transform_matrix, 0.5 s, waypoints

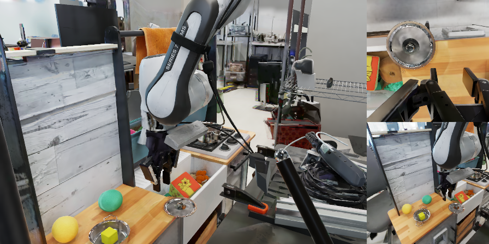R 546 130 221, -1 -2 -100, 2 100 -2, 41. Camera 119 684 638, 51 -80 -32, -84 -54 0
matrix: -1.000 0.020 -0.009 0.546 0.020 1.000 -0.017 0.130 0.008 -0.017 -1.000 0.221; gripper: 0.041

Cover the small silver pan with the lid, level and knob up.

matrix: -1.000 -0.008 -0.002 0.530 -0.008 1.000 0.008 0.064 0.002 0.008 -1.000 0.224
